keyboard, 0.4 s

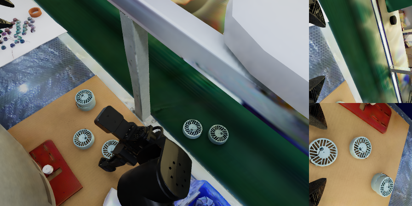R -134 658 242, -54 78 31, 49 -1 87, 92. L -470 503 642, 77 61 20, 25 1 -97, 92. Camera 708, 0 86 51, 100 0 0

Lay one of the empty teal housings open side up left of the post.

R> a1 f19 x1
